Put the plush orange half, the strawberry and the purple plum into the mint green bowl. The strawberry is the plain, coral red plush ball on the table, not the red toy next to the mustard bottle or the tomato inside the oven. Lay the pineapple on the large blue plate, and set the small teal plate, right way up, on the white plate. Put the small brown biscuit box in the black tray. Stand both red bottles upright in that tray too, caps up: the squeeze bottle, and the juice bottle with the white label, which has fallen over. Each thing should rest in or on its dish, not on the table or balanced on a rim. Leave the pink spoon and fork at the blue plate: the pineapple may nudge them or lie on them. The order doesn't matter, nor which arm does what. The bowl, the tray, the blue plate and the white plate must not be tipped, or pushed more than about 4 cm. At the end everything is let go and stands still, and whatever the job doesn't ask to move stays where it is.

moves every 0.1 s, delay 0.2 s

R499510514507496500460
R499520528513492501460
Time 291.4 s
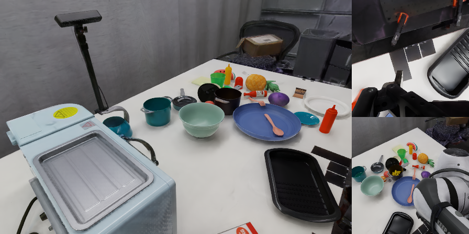C533 R624571376496596473417482447089e675466292

R496538540520487500460
R495552545524485500460
R491561545524486498460
R489564544523488497465
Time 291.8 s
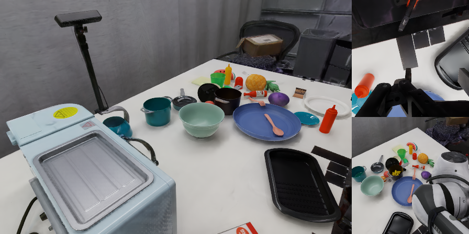C533 R622577385496599486421489440063e673465294

R484560541520487494475
R479556540517487491484
R482547535513487488493
R487540532510488486500
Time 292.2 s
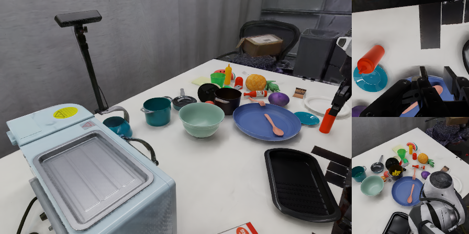C533 R618594397498599510429506430026e664463305

R495528536510488486500
R501518542512489488500
R509510546514489489500
R515505547515490490500
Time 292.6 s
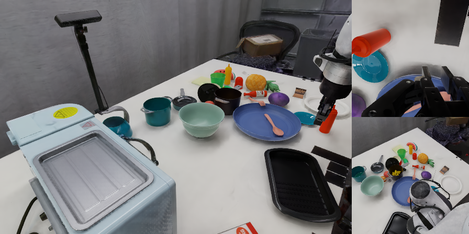C533 R615606404510597522442524422023e652462319

R521503547515491489500
R524501547515492489500
R521502546515492490500
R518502545515492490500
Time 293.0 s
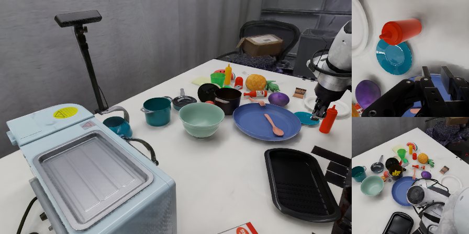C533 R619607414517592536454539421023e648464327

R512506539512493492500
R506510534510495494500
R501518524507497497500
R498526517504498499500
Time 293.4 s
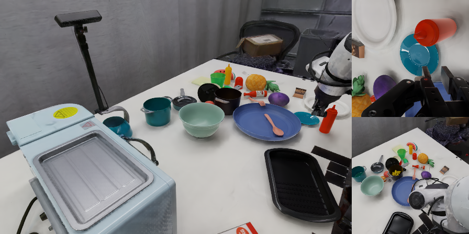C533 R624608425522583551467555424023e645466334

R497525511
R497522508500500500500
R496513508
R496505508
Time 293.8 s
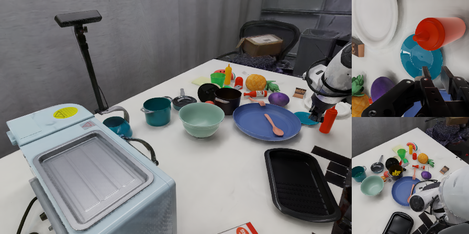C533 R625615428523581554470558425023e642469340

R496500508
R497498507
R497498506
R497498505
